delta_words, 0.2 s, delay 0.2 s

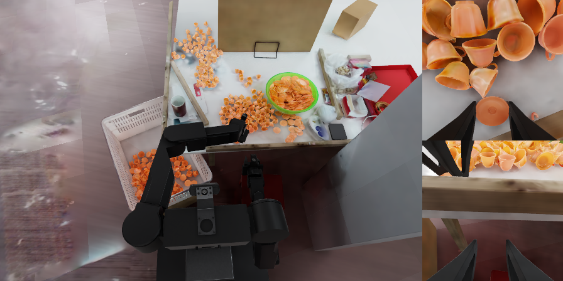R 181 1126 508, -5 35 94, 100 -2 6, 33. L 117 1082 597, 7 99 14, 91 0 -42, 37. Camera 1371, -1 88 48, 100 2 0

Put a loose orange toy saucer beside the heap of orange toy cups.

R left 1 up 5 away 1 tipaway 1 open 1 L left 22 up 26 away 5 cw 14 close 37
